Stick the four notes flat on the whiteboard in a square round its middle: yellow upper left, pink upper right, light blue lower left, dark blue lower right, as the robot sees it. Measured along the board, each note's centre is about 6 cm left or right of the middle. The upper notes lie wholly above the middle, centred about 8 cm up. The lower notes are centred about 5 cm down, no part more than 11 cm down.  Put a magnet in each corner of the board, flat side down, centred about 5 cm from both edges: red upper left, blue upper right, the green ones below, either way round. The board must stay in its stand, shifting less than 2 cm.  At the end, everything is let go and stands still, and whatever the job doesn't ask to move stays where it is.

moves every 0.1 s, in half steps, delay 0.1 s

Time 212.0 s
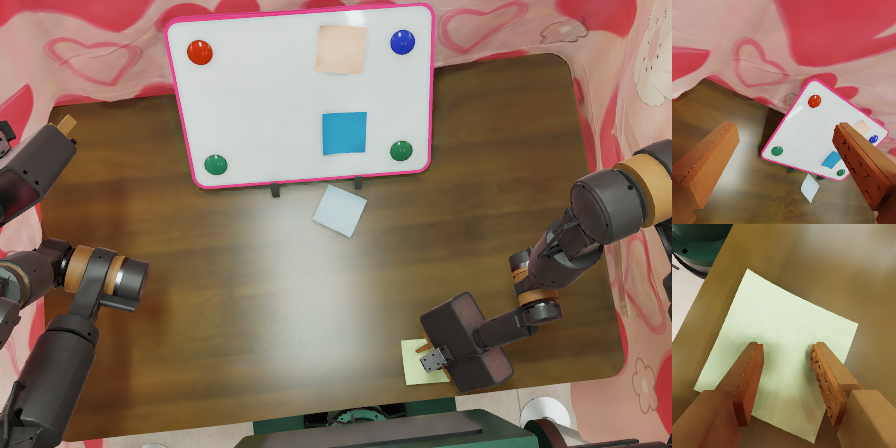C580 R539781239456586476452499588026e567646281 L412692312511565575582451531053e408721272

R519500492
R517500492
R521500490
R521500492
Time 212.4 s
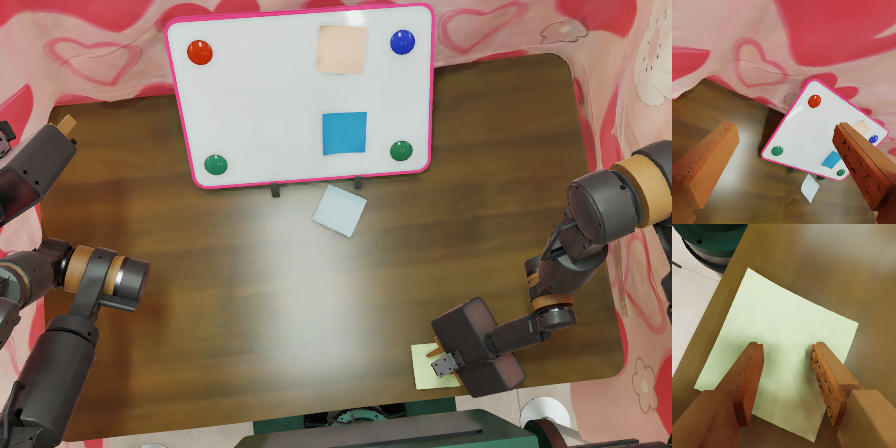C580 R543781237456587476452500588026e567647282 L412692312511565575582451531053e408721272

R517500494500498500500
R513500493
R513502495e490504497
R513502495
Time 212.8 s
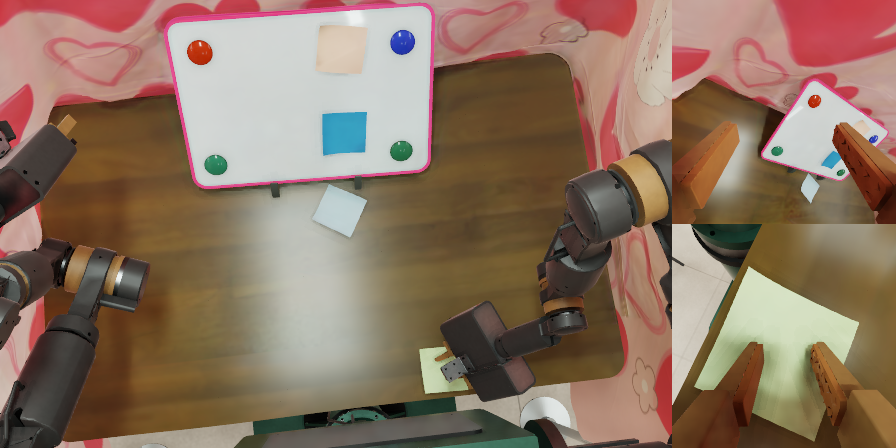C580 R546781236456586476451499587026e566648282 L412692312511565575582451531053e408721272

R513500493
R513500495
R512500497
R510500497
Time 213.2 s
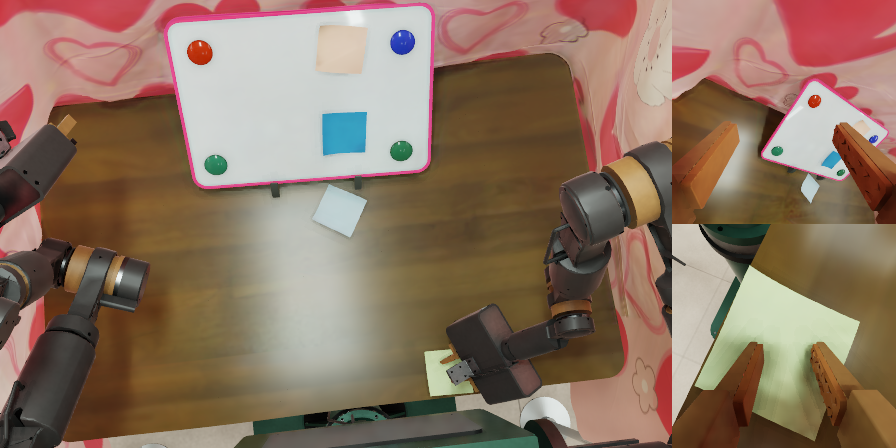C580 R549781235456586476451499587026e566649282 L412692312511565575582451531053e408721272

R509500495
R508500497
R508500497
R504500498
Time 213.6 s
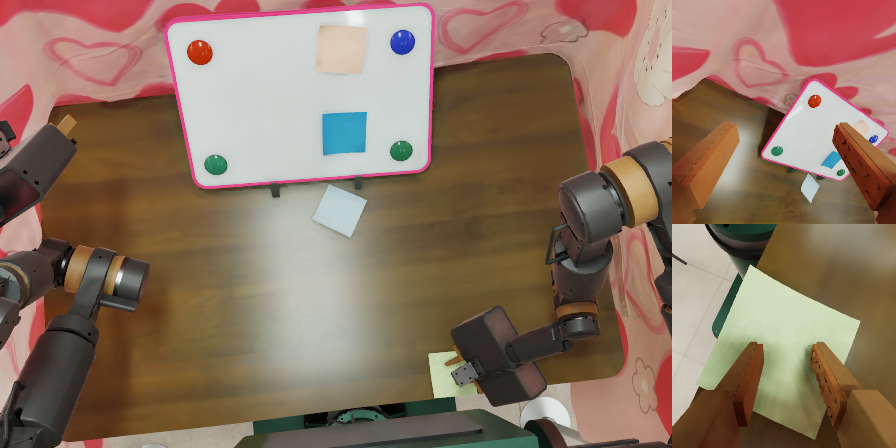C580 R551781234456587476451500587026e566650282 L412692312511565575582451531053e408721272

R504500498
R506500499
R506500499
R506500499
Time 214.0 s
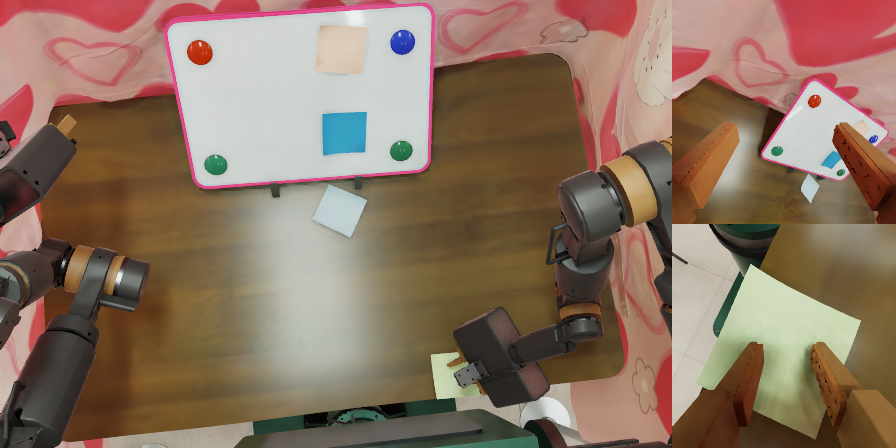C580 R551781234456587476451500587026e566650282 L412692312511565575582451531053e408721272

R506500497
R506500497
R506500499
R502502498
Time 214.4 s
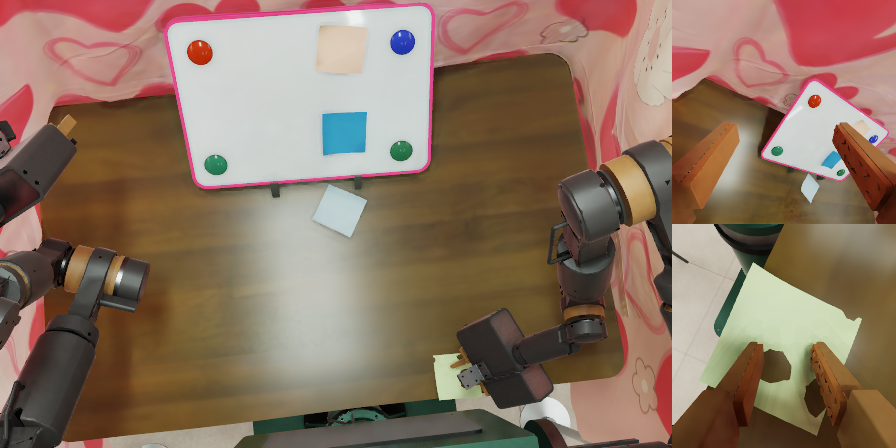C580 R553781233456587476451500587026e566651283 L412692312511565575582451531053e408721272

R500504496
R504502496
R504500498e498502500
hold
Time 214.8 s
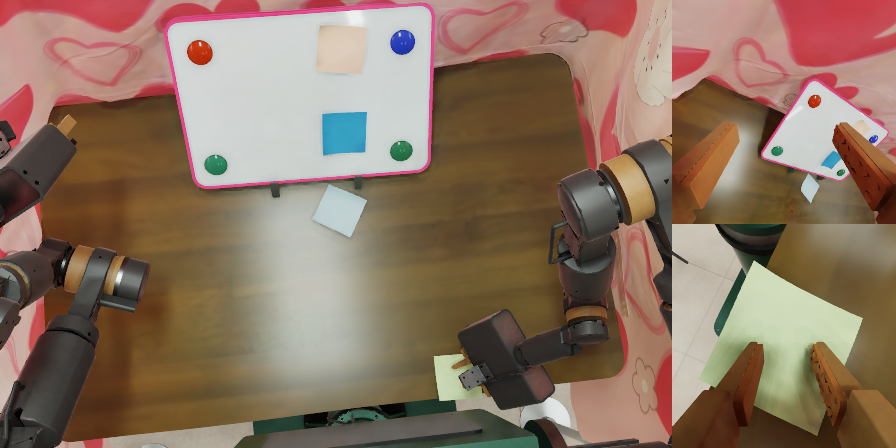C580 R553781233456586476451499587026e566651283 L412692312511565575582451531053e408721272

R502498498
R504498500
hold
R500500500
